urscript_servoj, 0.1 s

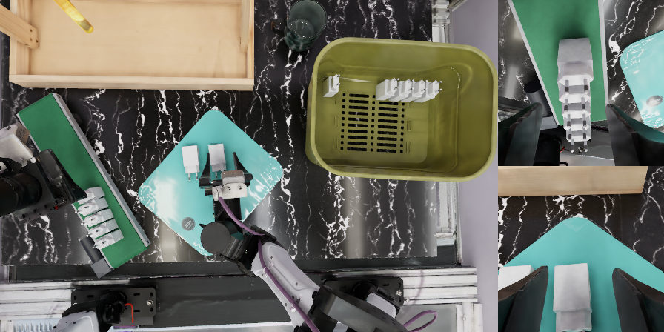R joints 61 122 53 53 56 19, 344 36 72, 99 7 -15, 6 -99 -9, 56. L joints 9 91 78 -71 1 -13, 267 341 156, 12 1 -99, 38 -93 4, 56. Camera 313 0 741, 1 -4 -100, -2 -100 4
servoj([1.0631, 2.1266, 0.9236, 0.9178, 0.9691, 0.3233]) # right
rq_move(91) # right
servoj([0.1644, 1.5800, 1.3574, -1.2334, 0.0144, -0.2317]) # left
rq_move(90) # left

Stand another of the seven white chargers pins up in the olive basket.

servoj([1.0925, 2.1652, 0.9235, 1.0209, 0.9891, 0.2198]) # right
